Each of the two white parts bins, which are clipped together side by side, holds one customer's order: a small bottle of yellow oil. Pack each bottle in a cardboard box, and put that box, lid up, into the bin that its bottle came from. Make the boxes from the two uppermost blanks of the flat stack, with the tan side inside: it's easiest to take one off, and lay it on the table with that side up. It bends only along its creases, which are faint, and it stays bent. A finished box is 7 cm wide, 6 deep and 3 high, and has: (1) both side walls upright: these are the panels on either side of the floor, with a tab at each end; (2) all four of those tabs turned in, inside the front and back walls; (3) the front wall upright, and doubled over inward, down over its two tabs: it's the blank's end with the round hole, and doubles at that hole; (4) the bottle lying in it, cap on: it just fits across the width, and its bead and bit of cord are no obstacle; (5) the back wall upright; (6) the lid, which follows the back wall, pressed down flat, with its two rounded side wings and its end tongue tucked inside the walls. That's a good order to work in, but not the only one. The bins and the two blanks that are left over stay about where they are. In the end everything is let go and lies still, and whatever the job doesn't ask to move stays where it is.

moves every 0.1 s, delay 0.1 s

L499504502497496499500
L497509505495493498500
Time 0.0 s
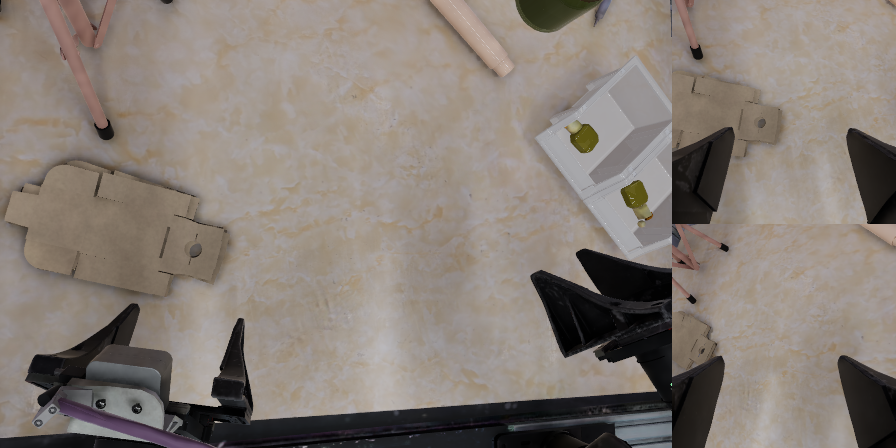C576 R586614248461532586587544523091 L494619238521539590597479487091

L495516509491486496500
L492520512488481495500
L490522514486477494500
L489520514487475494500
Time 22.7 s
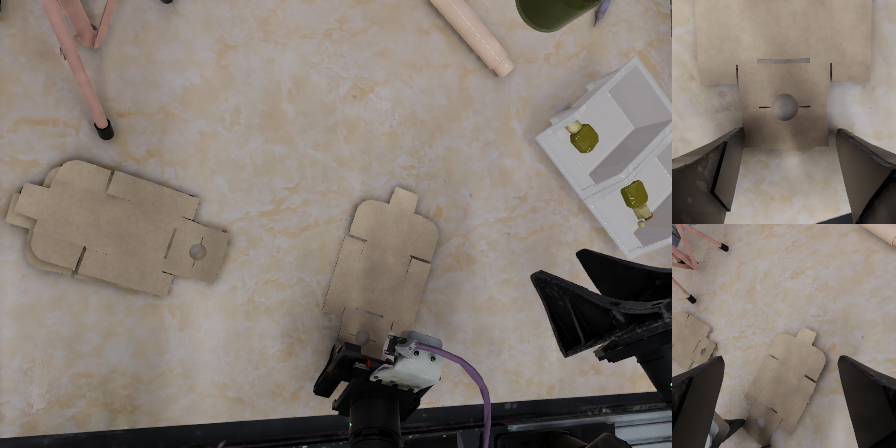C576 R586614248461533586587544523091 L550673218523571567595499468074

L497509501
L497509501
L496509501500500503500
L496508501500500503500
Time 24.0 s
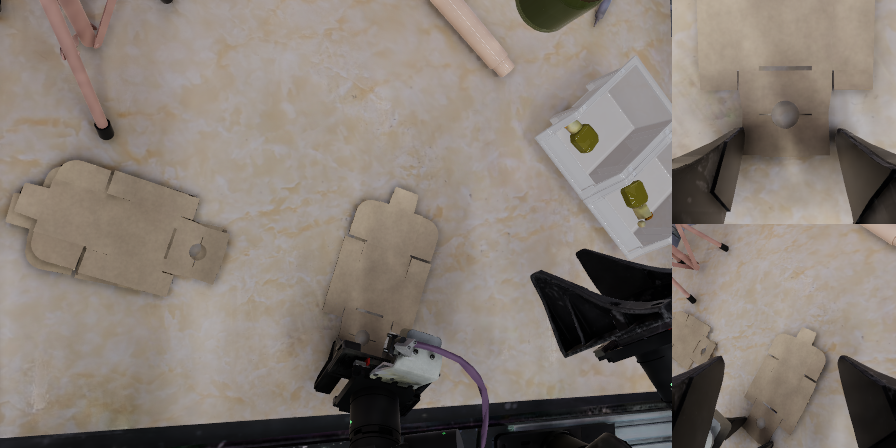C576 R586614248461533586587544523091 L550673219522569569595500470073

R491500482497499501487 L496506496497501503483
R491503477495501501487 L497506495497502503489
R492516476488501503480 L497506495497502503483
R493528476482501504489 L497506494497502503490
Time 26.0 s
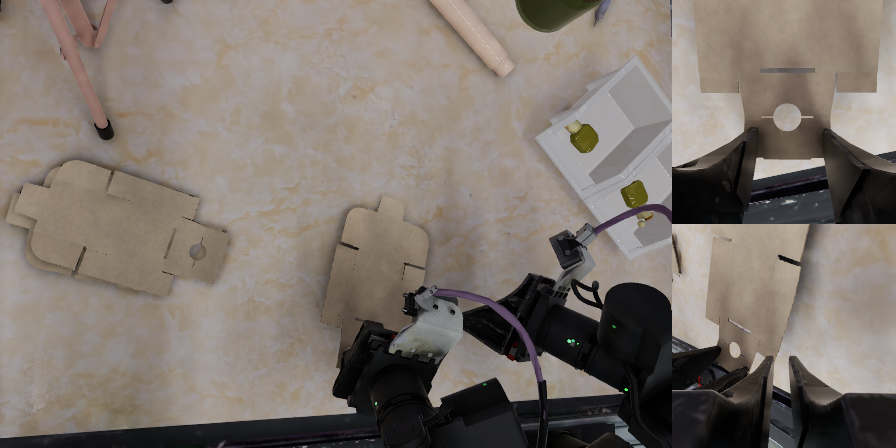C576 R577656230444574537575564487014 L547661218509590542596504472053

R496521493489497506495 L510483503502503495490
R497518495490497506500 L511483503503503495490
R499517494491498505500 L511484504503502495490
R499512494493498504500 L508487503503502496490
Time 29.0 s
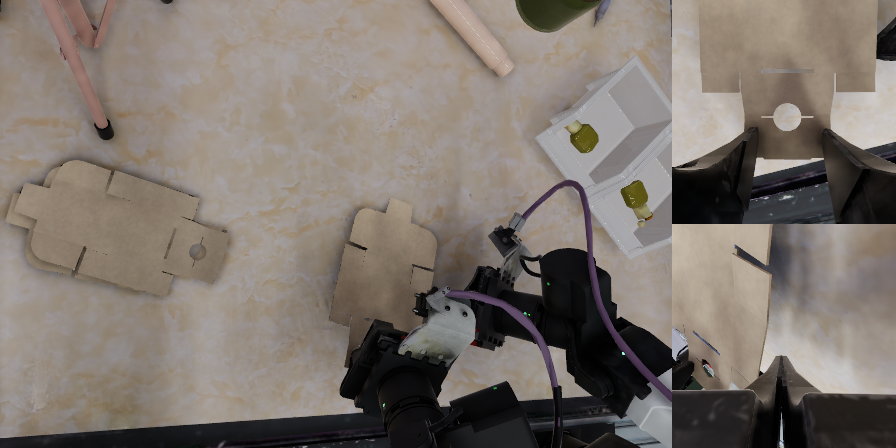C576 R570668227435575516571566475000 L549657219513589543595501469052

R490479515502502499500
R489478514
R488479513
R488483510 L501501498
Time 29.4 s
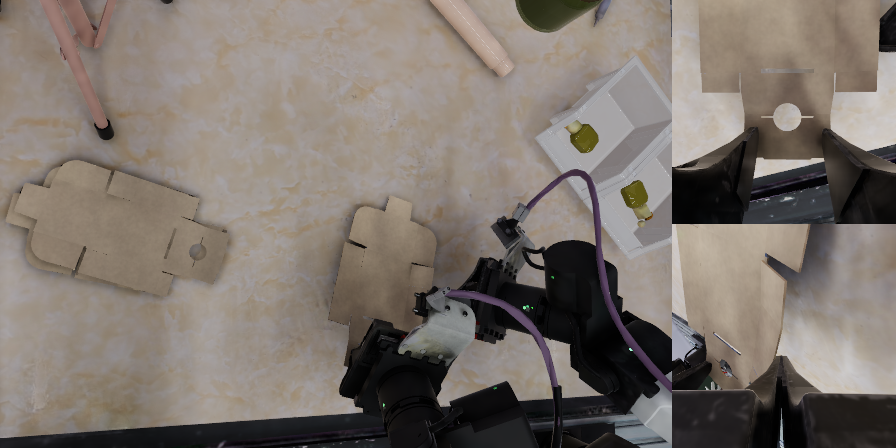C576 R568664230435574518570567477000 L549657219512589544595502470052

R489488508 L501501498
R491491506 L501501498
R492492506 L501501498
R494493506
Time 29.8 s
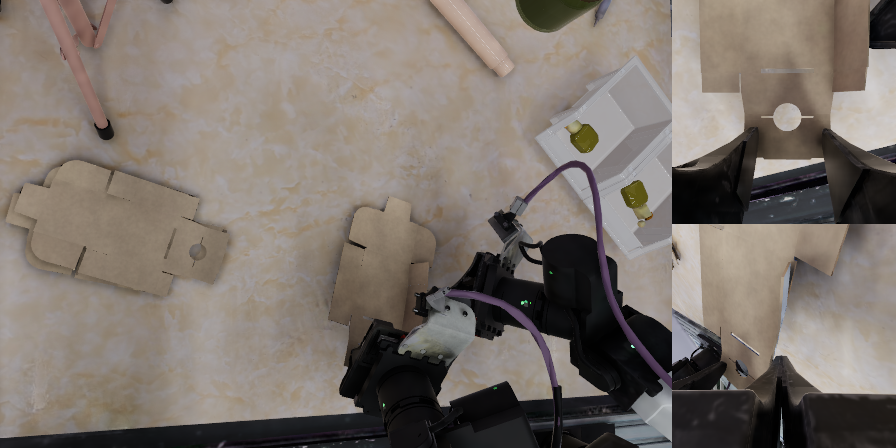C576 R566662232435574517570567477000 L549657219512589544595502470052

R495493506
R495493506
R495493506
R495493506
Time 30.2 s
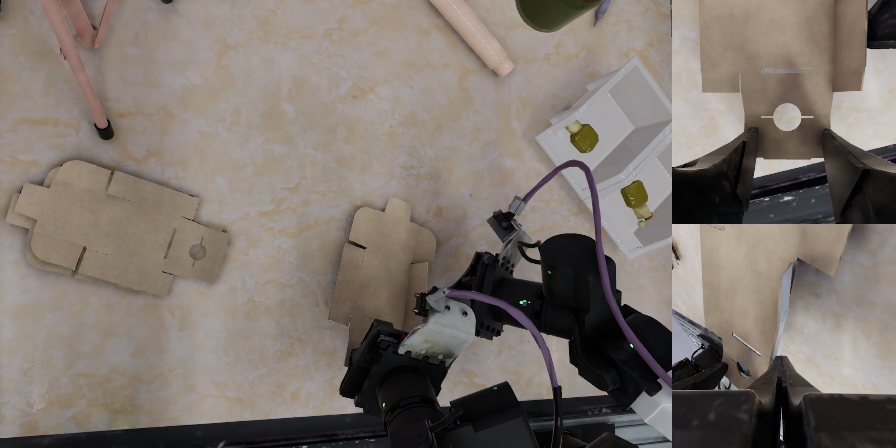C576 R566661232436575517571567476000 L549657219513589544595502470052

R496494506
R498496504
R500499502
hold
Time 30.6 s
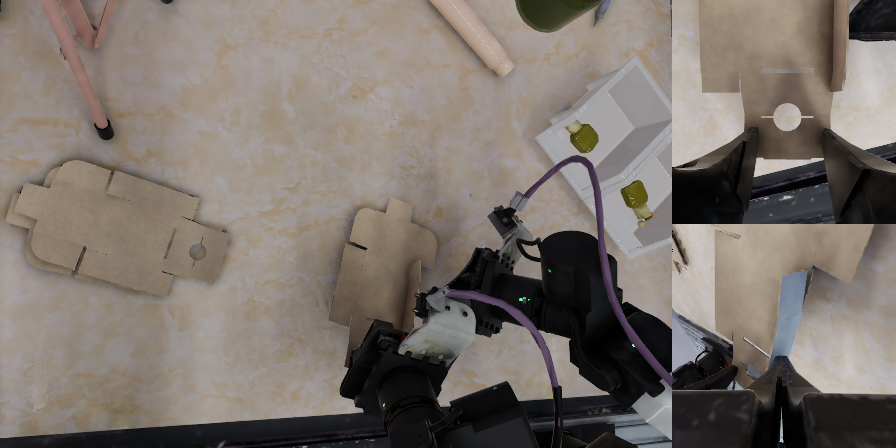C576 R565660233436575519571566476000 L549657219513589543595501469052

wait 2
R505502499
R511504500
R522508501
R532513500
R533518503498498497500
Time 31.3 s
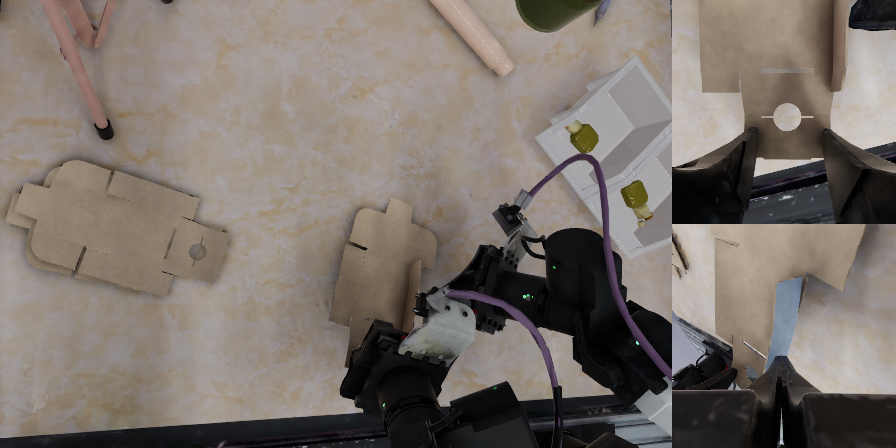C576 R569660236437575521570567475000 L550657219513589543595501469052

R529522503496496493500
R523526510494495488500
R520525520493495484500
R516521527496497486500
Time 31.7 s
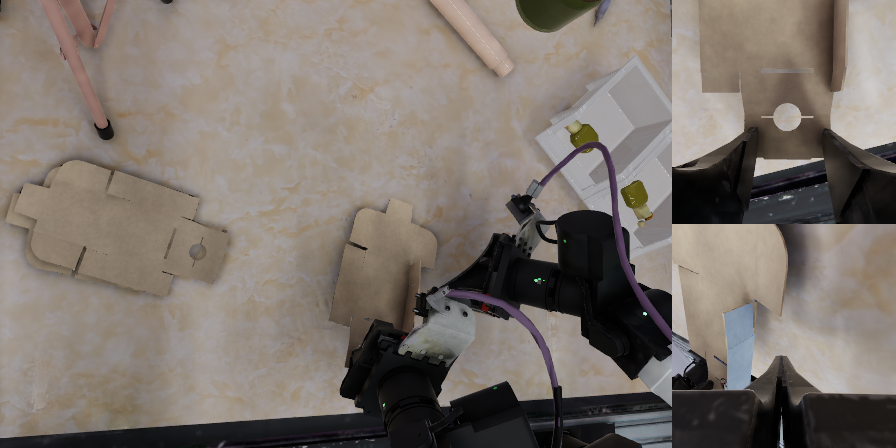C576 R575667240444581516576558472000 L550657219513589543595501469052

R514520525497497488500
R506515514498498492500
R498510508498499495500
R492502505
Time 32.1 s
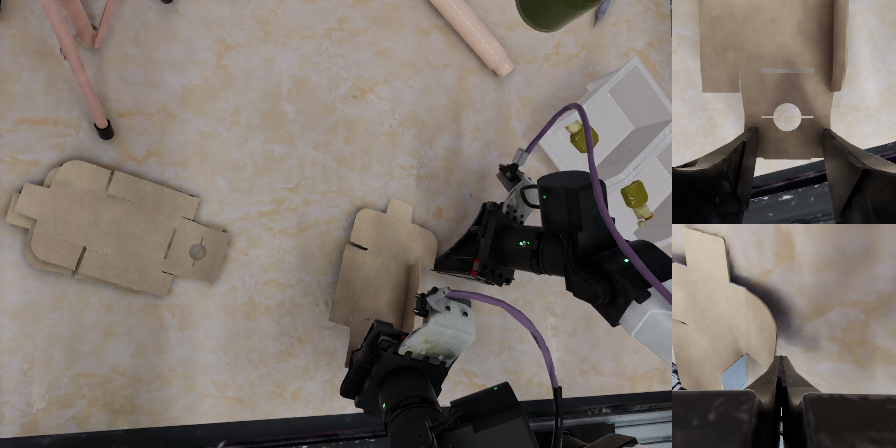C576 R576671248451586514581551472000 L550657219513589543595501469052

R489496504
R486495504
R485495505
R491498502
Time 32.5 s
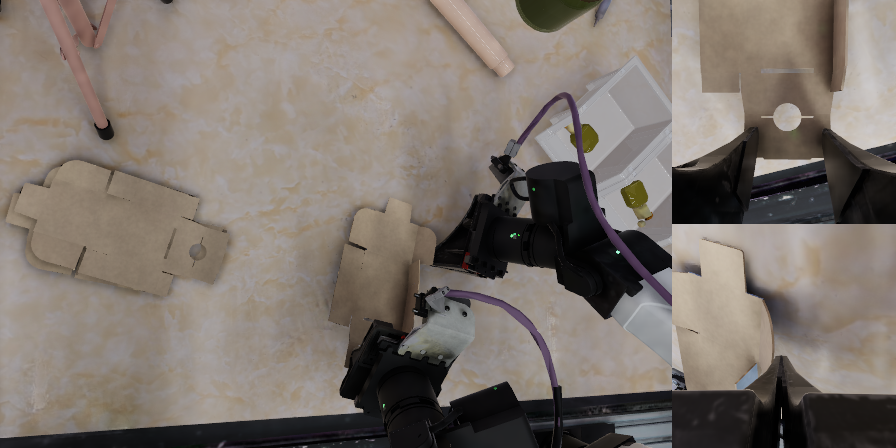C576 R573670250452587514582550473000 L549657219513589544595501470052

R496501499
R504502496
R508502495
R513502493
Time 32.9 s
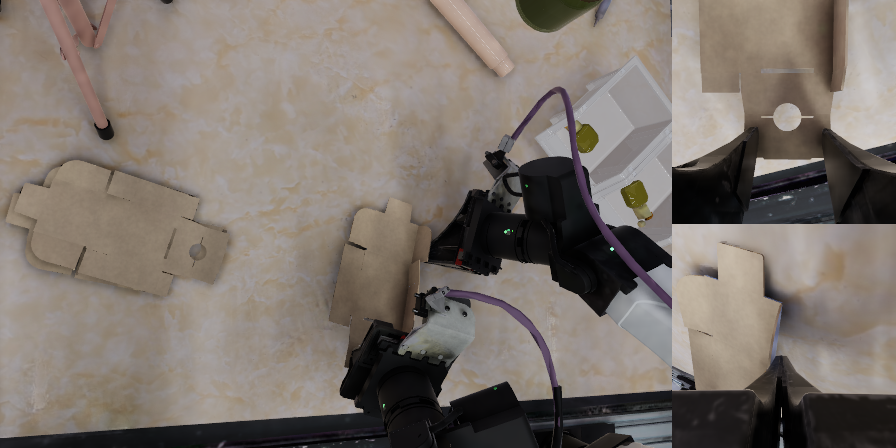C576 R571669251452586514582550473000 L550657219513589544595501470052

R516502491
R515502491
R513502491
R510496491
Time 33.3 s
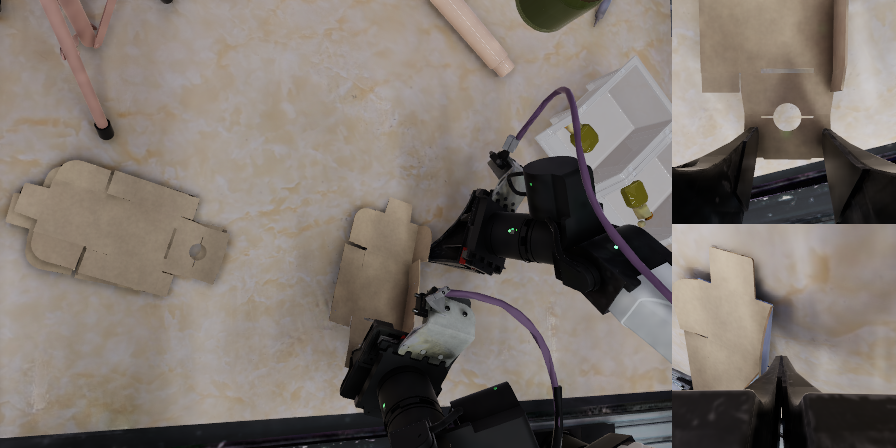C576 R572670251452587514582550472000 L550657219513589544595501470052

R510491492
R506489494
R502486498
R496486501
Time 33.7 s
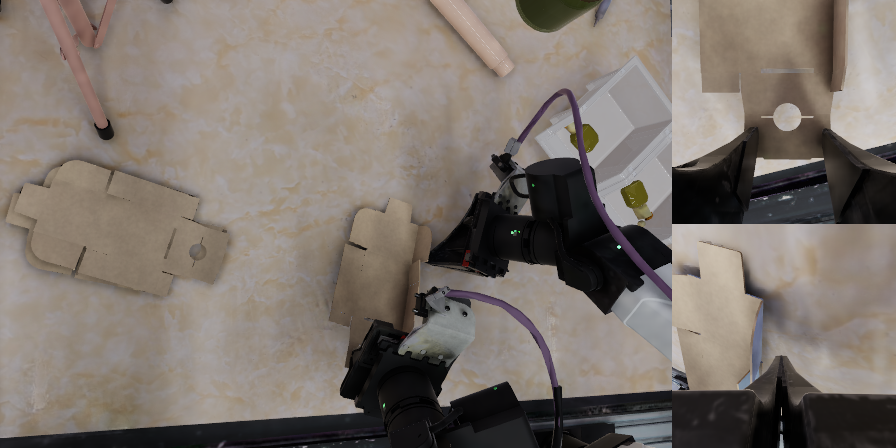C576 R574670250453588512583548471000 L550657219513589544595501470052

R493486503
R492489502
R492492500
R492494500
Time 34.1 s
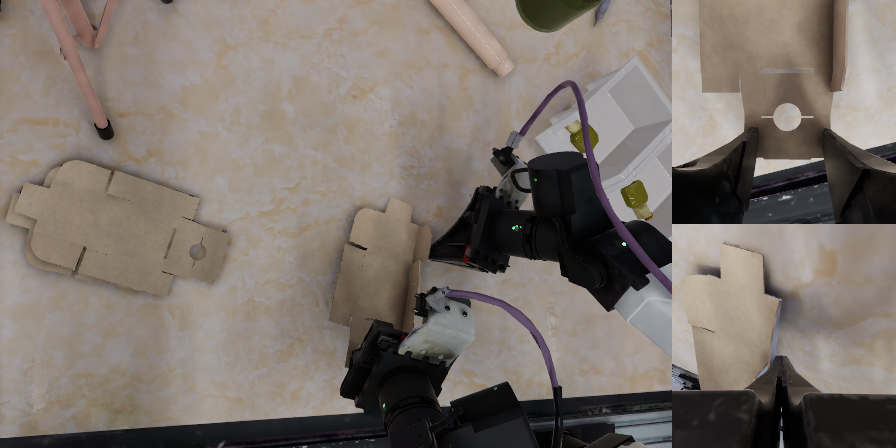C576 R572667252452587513582549472000 L550657219513589544595501470052

R493496500
R494497500
R497500499
R499501498
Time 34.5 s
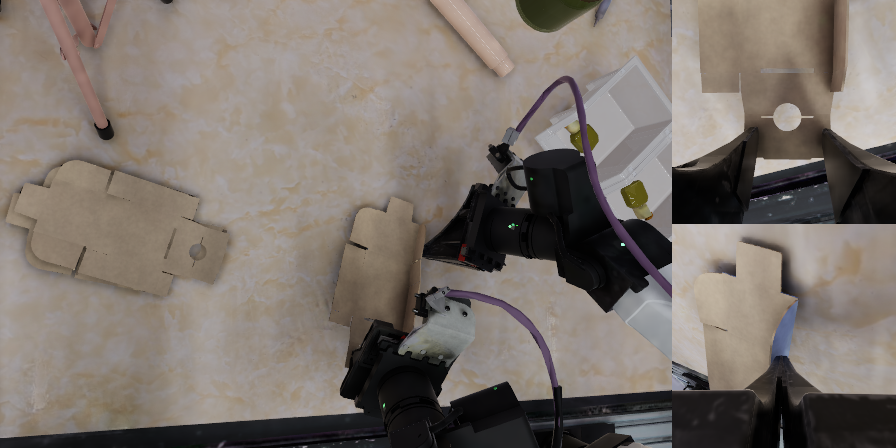C576 R569665252452587514582550473000 L550657219513589544595501470052

R501502498
R501502498
R501502498
R501502498
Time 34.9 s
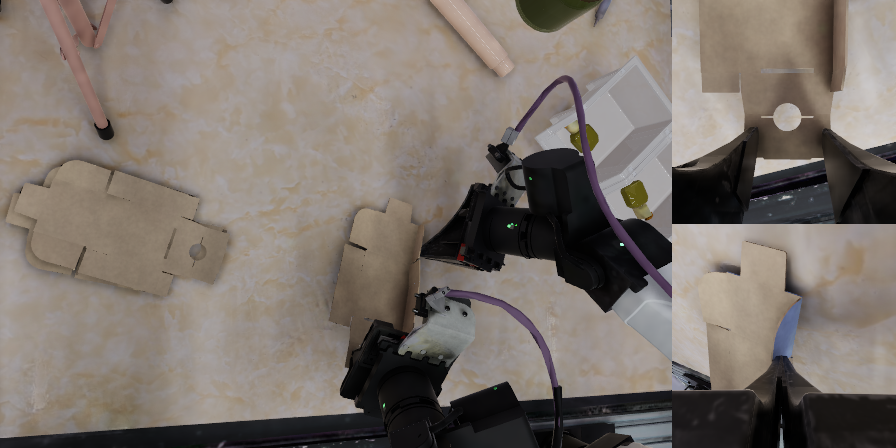C576 R569665252452587514582550473000 L550657219513589543595501470052

R501501498
hold
hold
hold
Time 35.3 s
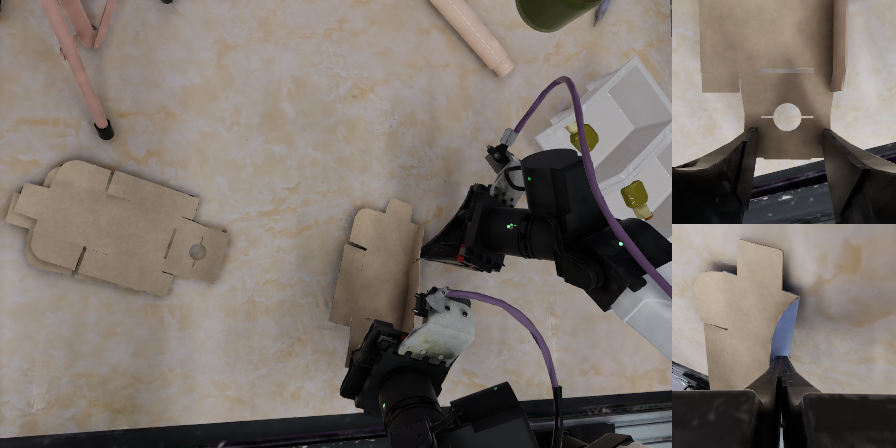C576 R569666252452587513582549472000 L550657219513589543595501470052

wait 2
R505502501
R509504502
R515507504
R520510506500500498500
R522512517498499493500
R519512526496498489500
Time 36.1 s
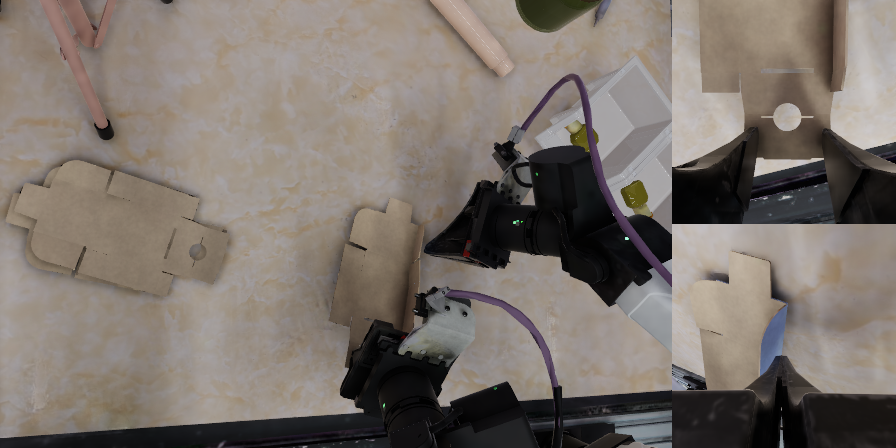C576 R573667253453587513582548471000 L550657219513589543595501470052

R515509532496498486500
R516507530496498485500
R507506519494498481500
R498507512492499477500
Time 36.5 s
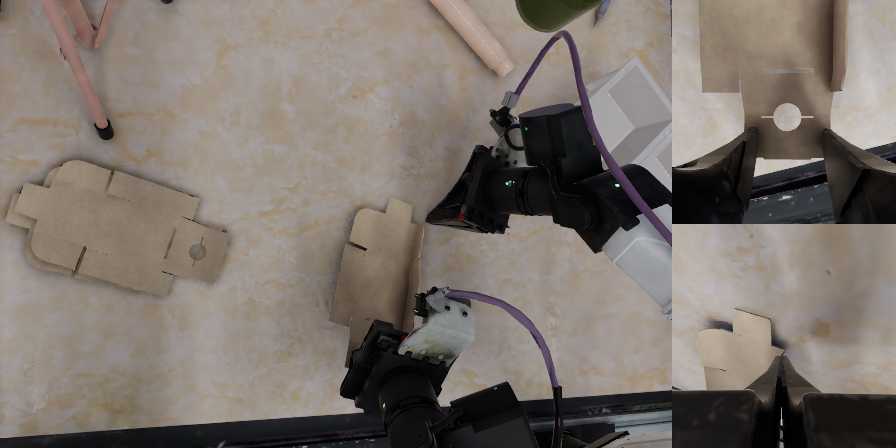C576 R574669265462592511587539470000 L550657219513589543595501470052

R488508503492499479500
R481509494492499483500
R491508488493501488500
R495506490495502492500
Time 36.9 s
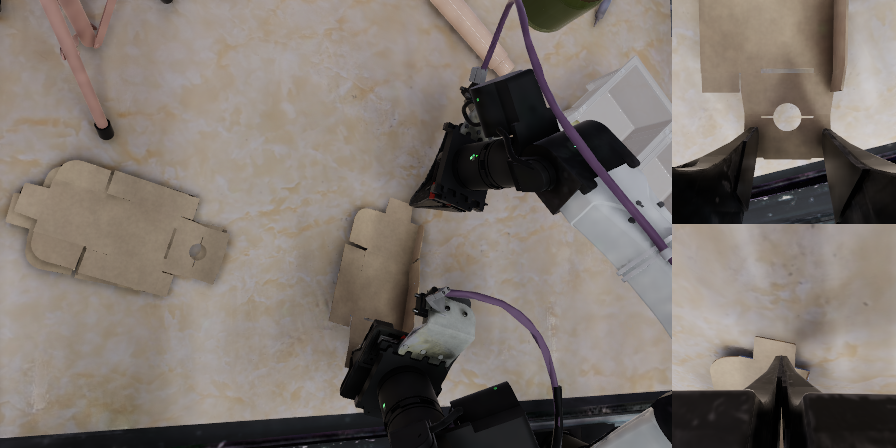C576 R567671269477597506593524472000 L550657219513589543595501470052

R496505493497503494500
R493504496499502496500
R494503498499502497500
R496506496
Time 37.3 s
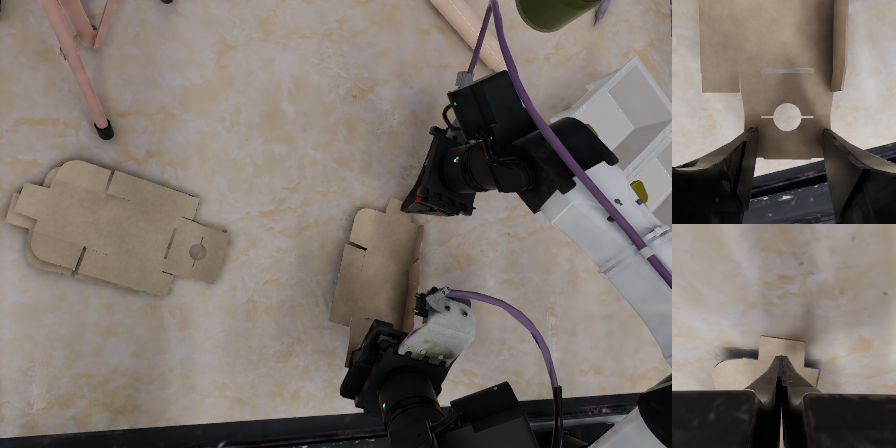C576 R565672268481598504593520470000 L550657219513589543595501470052

R499508498
R501510498
R501512498
R501514498
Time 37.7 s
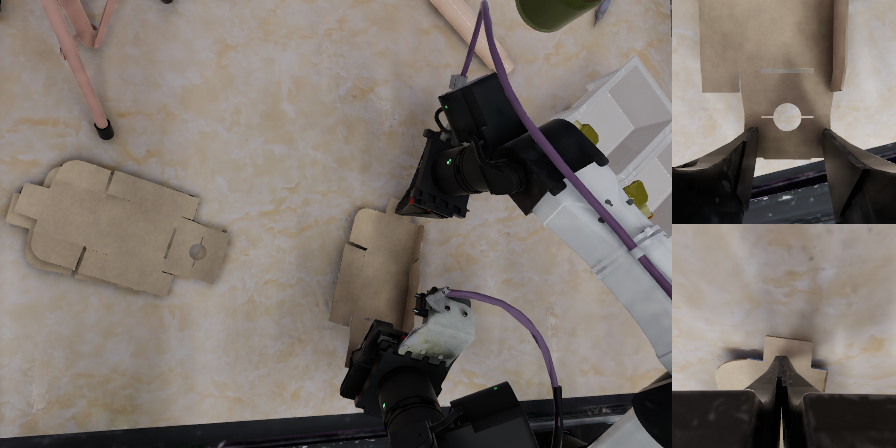C576 R564672267481598503593519469000 L550657219513589543595501470052

R502516497
R503516496
R503514495
R503512495
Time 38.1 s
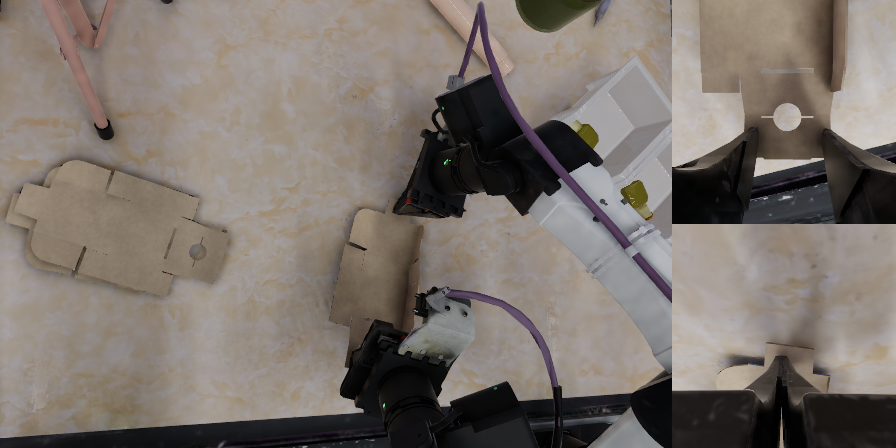C576 R563674267481598503593519469000 L550657219513589543595501470052

R503510495
R504510495
R504510495
R504509496
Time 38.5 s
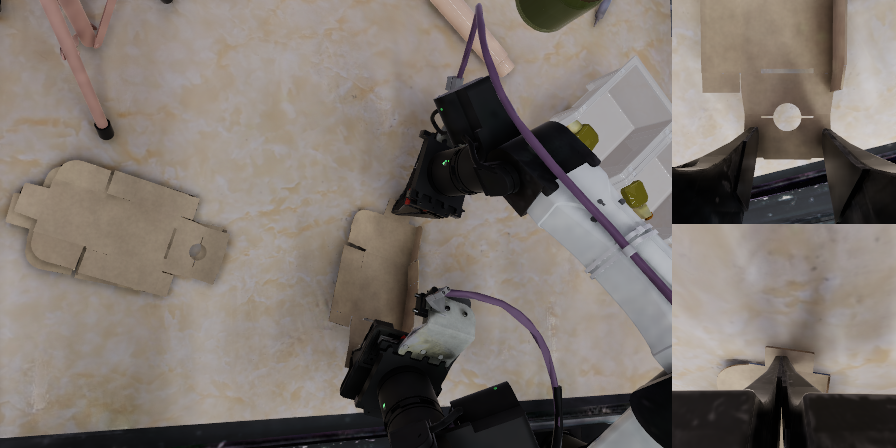C576 R563675267481598504593519469000 L550657219513589543595501470052

R504508496
R504508496
R503504496
R503500497
R502491498 L500506501495500502490
R500482500 L500512502490500503490
R502476504495499494538 L501520503482500506490
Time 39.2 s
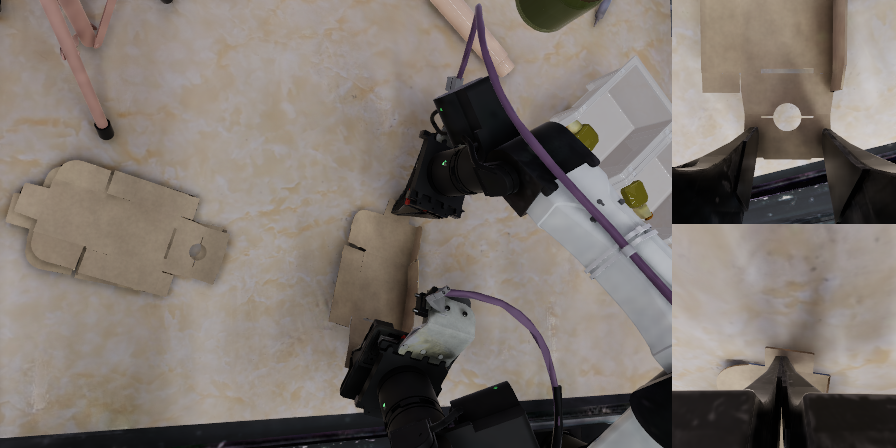C576 R563674267481598503593519469000 L550658219512590542595501469052

R503472508491499491538 L500524503477500507490
R507473510488499488540 L497525501474500508490
R513477501483499486540 L495525497473501508490
R517484489484499488536 L494519493477501507490
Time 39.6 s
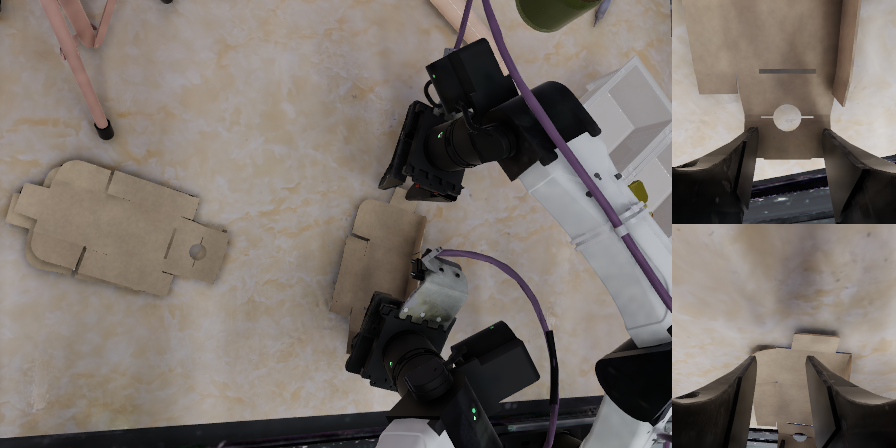C576 R561668274487599501594513469048 L552666222506597524596501471052

R518488482486499491521 L494514493480501506490
R519489476489499493500 L493506492486501504490
R513487485494499496500 L494501493490501503490
R508488493498499498500 L493499494494501502490
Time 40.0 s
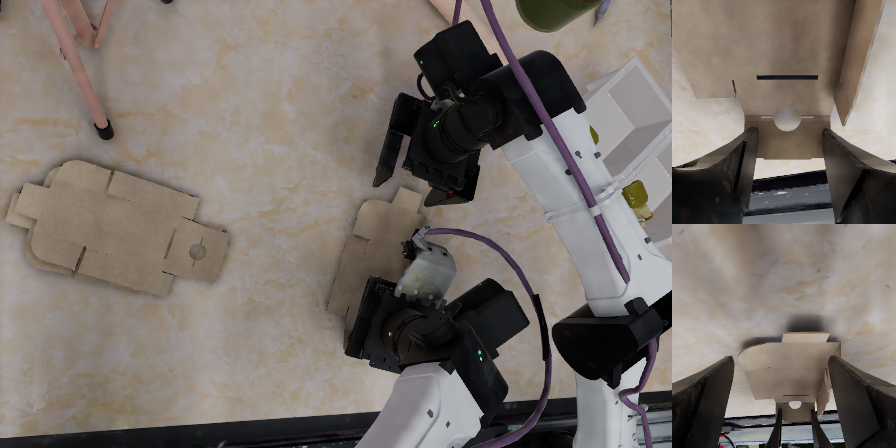C576 R563668272495599490595502468076 L552671221502600508595501470052

R506489496 L494498495496500501490
R504489498 L494499497497500501514
R502490500 L494499497497499502514
R501491502 L494499498497499502512
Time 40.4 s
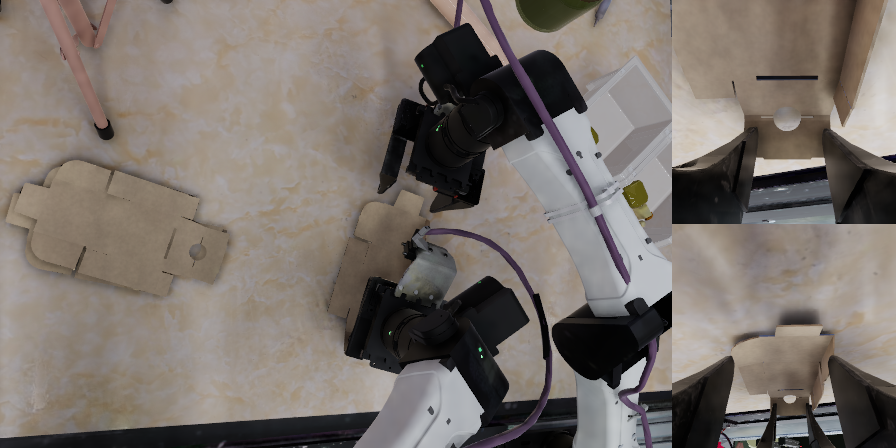C576 R564667270497599487595499469076 L552671221502600506595500469059

R501494502 L495499499
R500495502 L498499500
R500495502
R500495502
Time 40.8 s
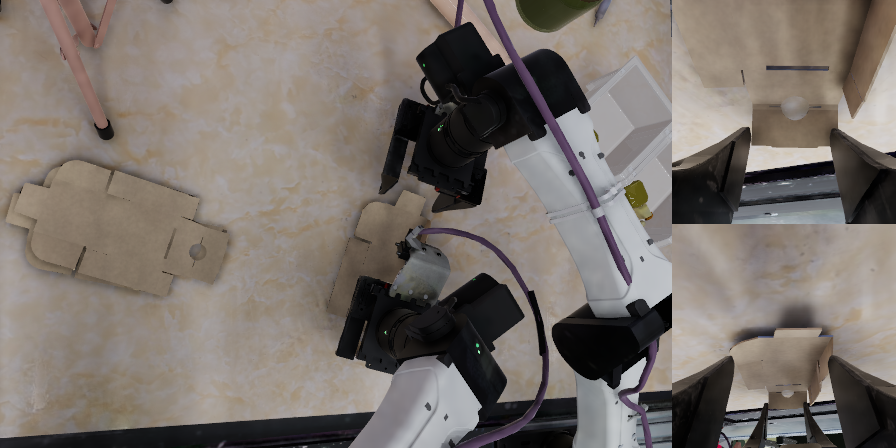C576 R565666270497599487595499469076 L550671220500600504595501470065

R500496502 L502496501502500499505
R500496502 L501492500504500498505
R500497502 L501482500509500497500
R500498502 L500471500514500495500
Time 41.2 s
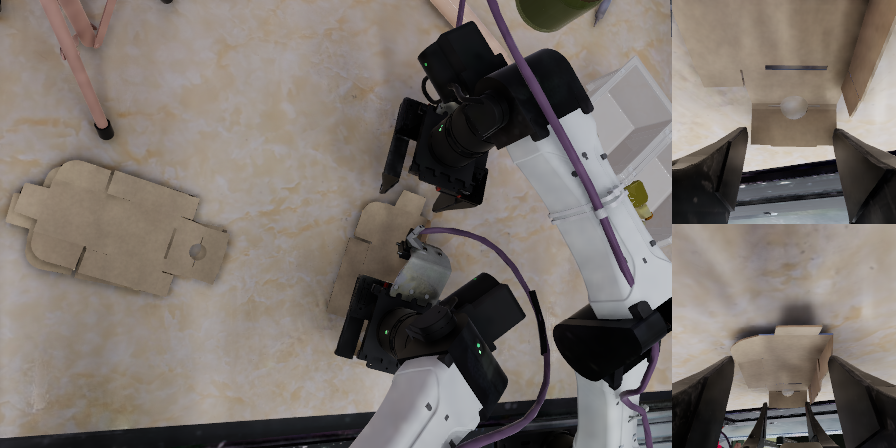C576 R565665270497599488595499469076 L550670220501600504595501470070

L495468504516499492496
R500502501 L490472505516498490500
R500502501 L479484515514496485484
R500502501 L473493523513495480487
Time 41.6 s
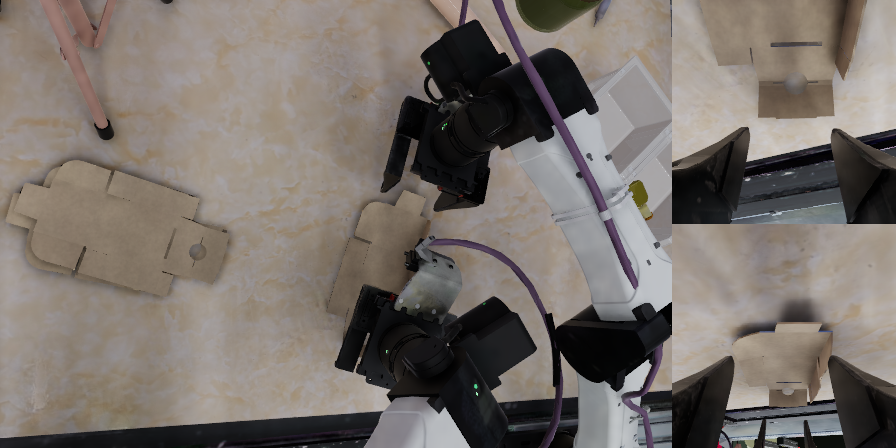C576 R565664270497599488595500469076 L549662220508599514595497468065

R499502501 L469496531513495476478
R499502501 L473492535515496471486
R499502500 L483491534515499469479
R499502500 L488492532515500470488
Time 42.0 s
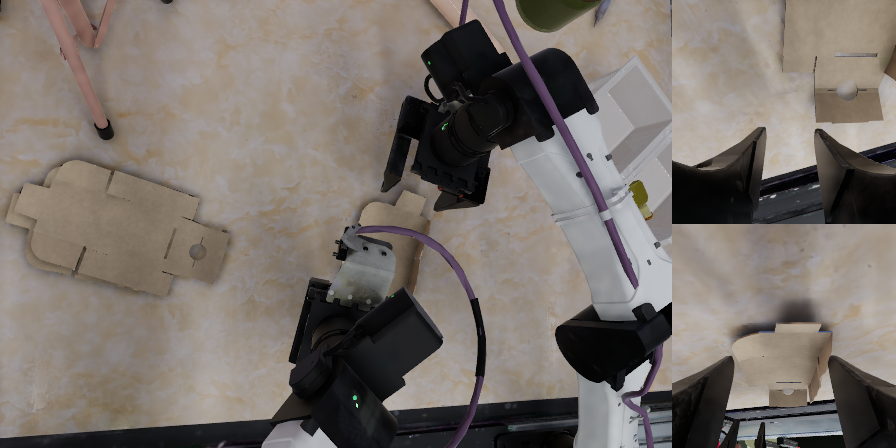C576 R565664271497599488595500469076 L534662226523594524596483476039

R499502500 L499498535514500469481
L508503536513499470489
L514502528511501476492
R500502499 L517499527510501477490
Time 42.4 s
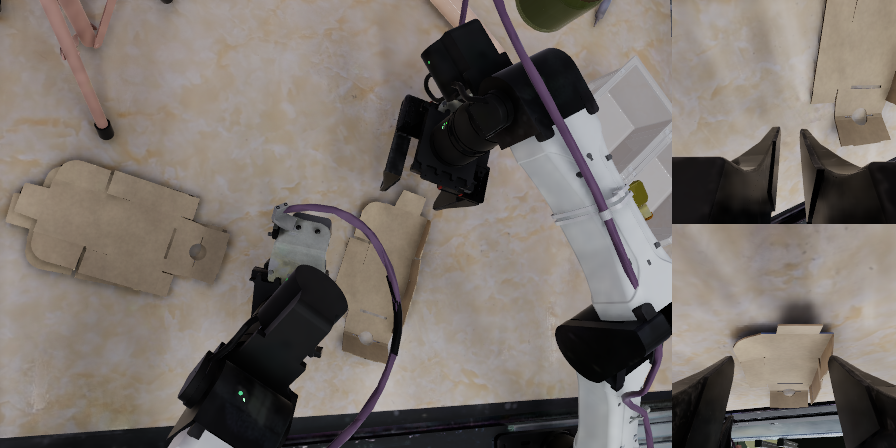C576 R565664271496599489595500469076 L528665236544583535590461481018

R500502499 L517498525510501479491
L512503522508500480494
L508504519507499483500
L510498514506500486500
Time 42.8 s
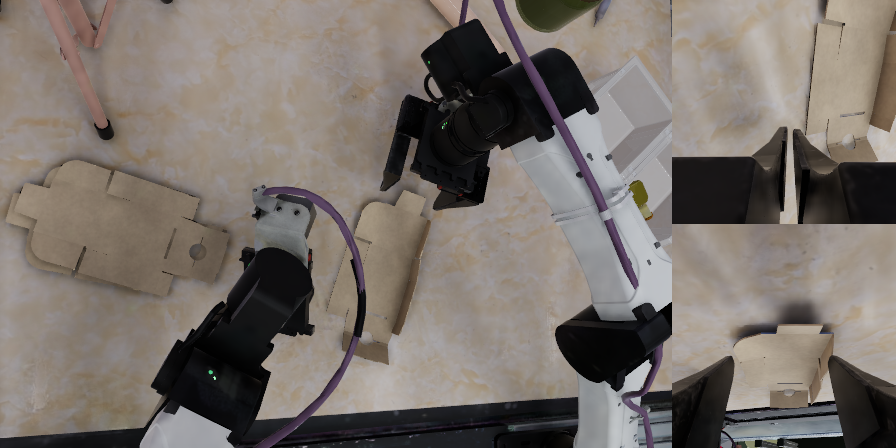C576 R565664271496599489595500469076 L530667241554575539584450480008

L510496512506500487493
L509496510505500488493
L506500509504499488500
L505501509503498489500
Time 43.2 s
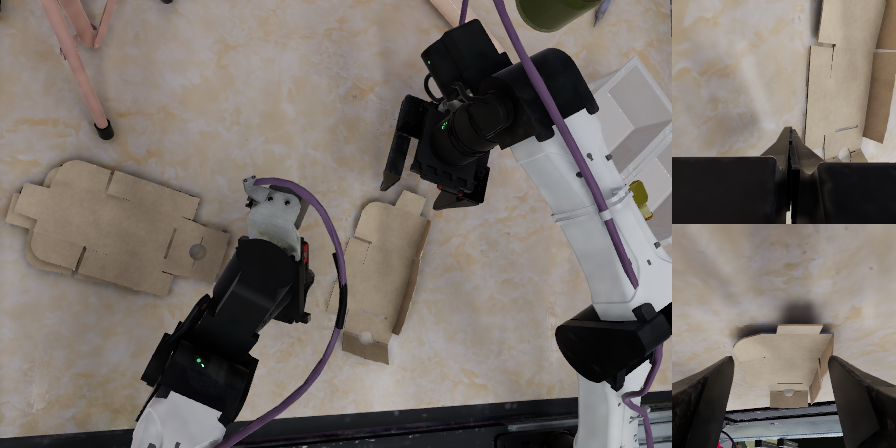C576 R565664271496599489595500469076 L531667245560569542580444478000

L505501509503498489500
L506498508504498489500
L505497505504499491500
L505496502503500493500
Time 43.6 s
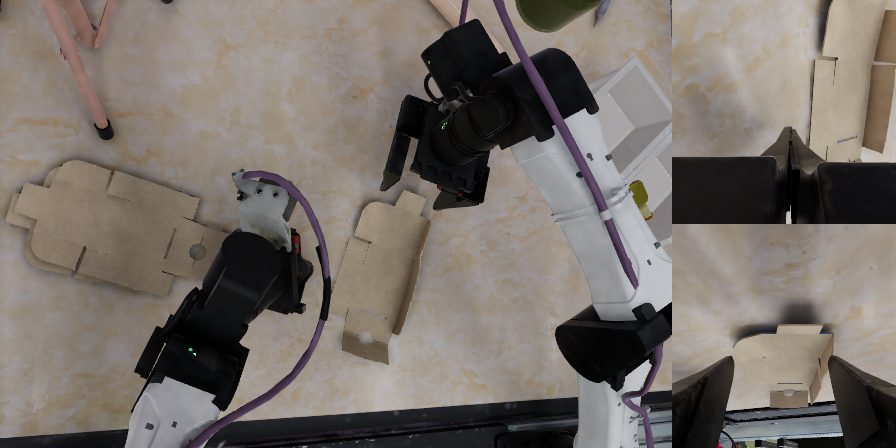C576 R565664271496599489595500469076 L531669248563564544577439479000

L505496501503500494500
L504497500502500495500
L503498500502500496500
L502498499501500497500
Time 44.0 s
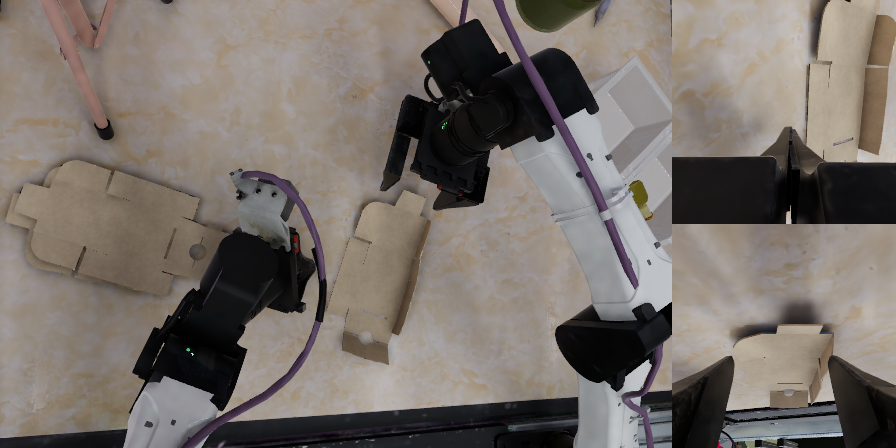C576 R565664271496599489595500469076 L531668248565562544575438478000

L502498500
L501498501
hold
hold
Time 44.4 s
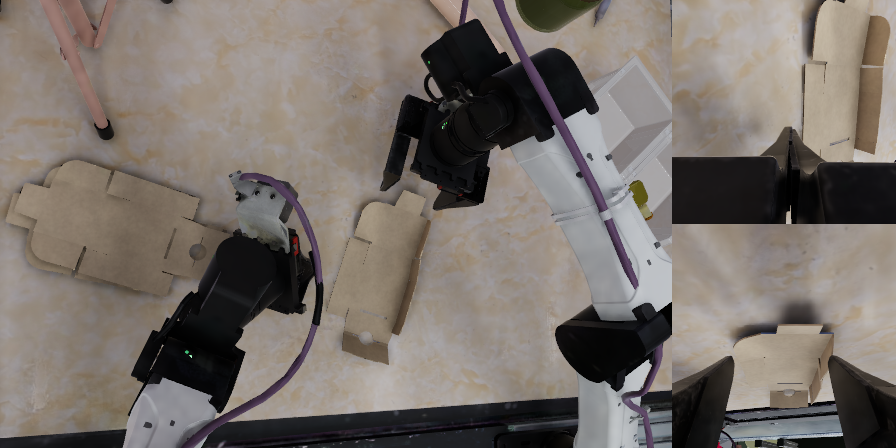C576 R565664271496599489595500469076 L532668248566560545574436477000

hold
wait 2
R503505500499500500495
R506510501499500500495
R509515502499501500486
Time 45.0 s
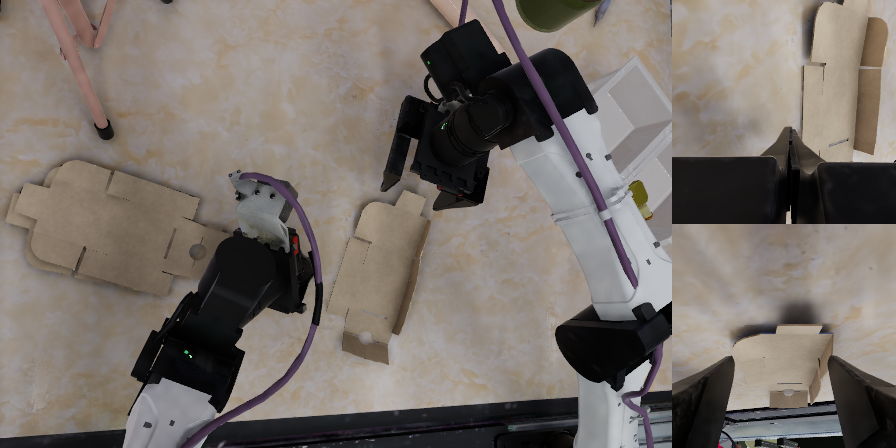C576 R565665270497599488595499469074 L532668248566560545573436477000

R510515506501501501489
R508509510503501502493
R505503512505500503500
R501499512506499504500
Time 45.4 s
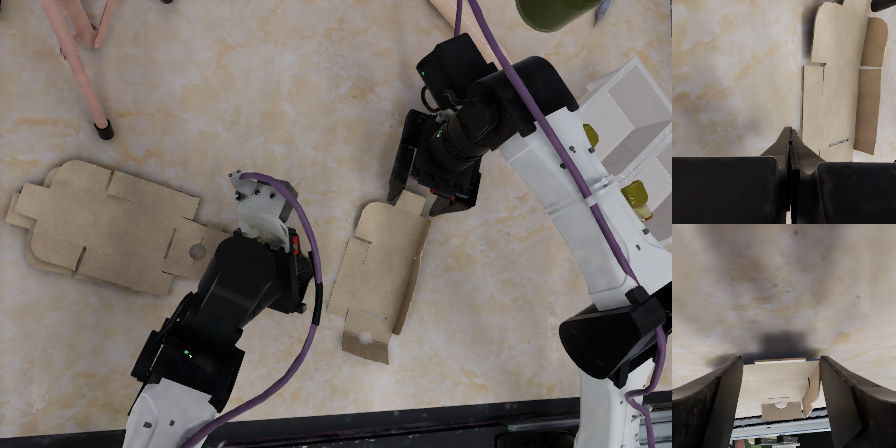C576 R568673269499599483595495468062 L532668248566560545573436477000

R501499509505499503500
R500498507505499503500
R500498508505500503500
R500501508505500502500
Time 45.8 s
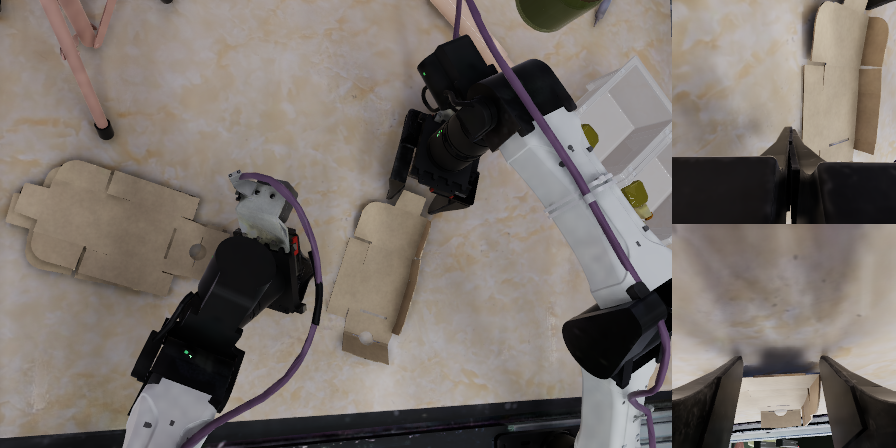C576 R569675270498599484595497468062 L532668248566560545573436477000

R500501508505500502500
R500501508504500502500
R500501508504500501500
R500500508504499501500
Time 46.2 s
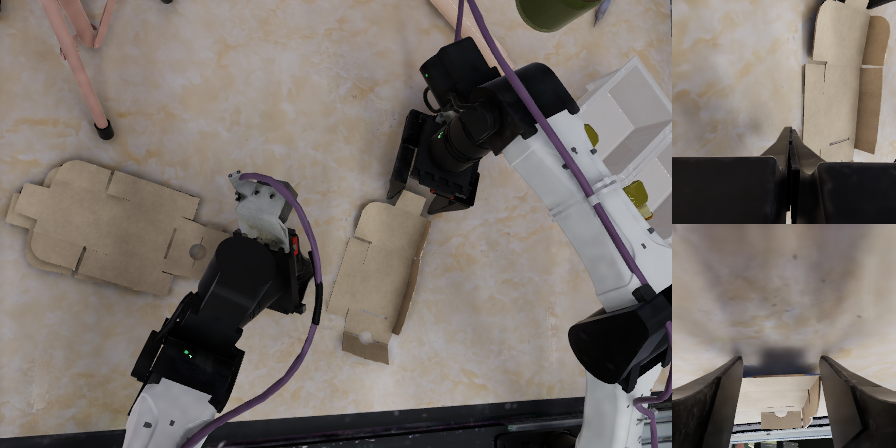C576 R569675270497599485595498468062 L532668248566560545574436478000

R500500508504500501500
R500500508504500501500
R500500507503500501500
R500500506
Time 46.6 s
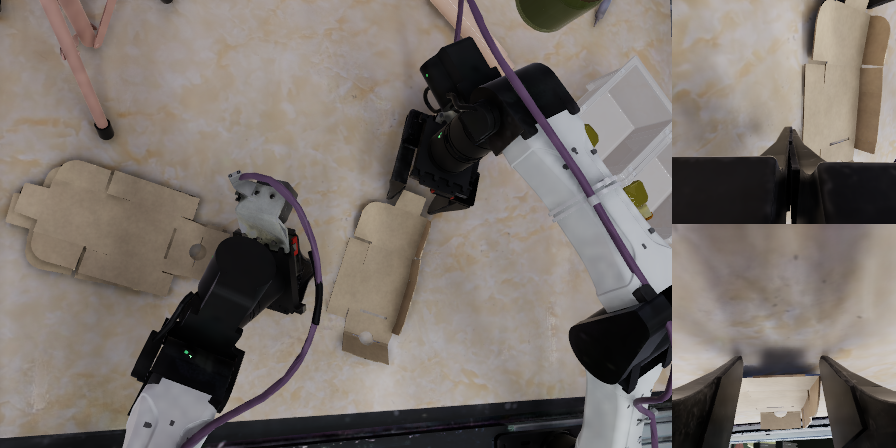C576 R569675270497599485595498468062 L532668248566560545574436478000

R500500506
R500500506
R500500505
R501500504
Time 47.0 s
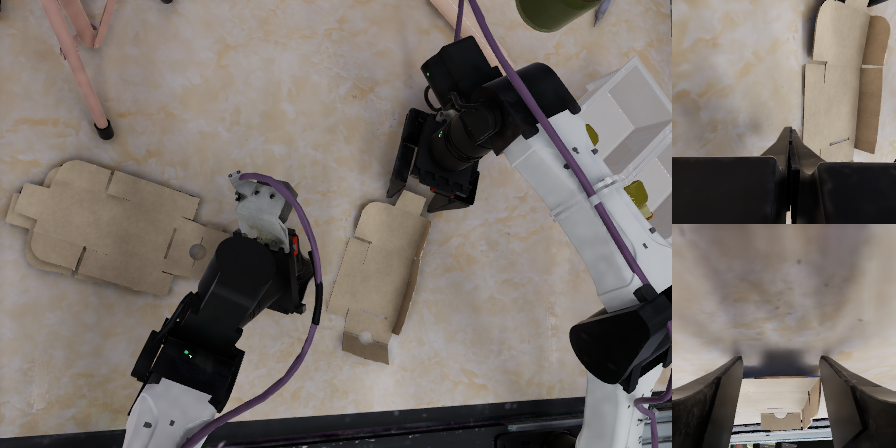C576 R569675270496599486595499468062 L532668248566560545574436478000

R501500502
R501500502
R501500502501500499486
R501500502501500499486
